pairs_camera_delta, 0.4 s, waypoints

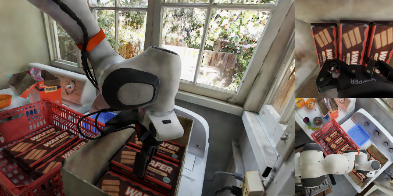R -1 214 443, -11 92 38, 40 -31 86, 88. Camera 482, 11 -92 -38

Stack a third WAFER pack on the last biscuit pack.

position x=-13 y=-102 z=-35 rotation rx=+0.9 ry=-9.0 rz=-3.6 grip=+1
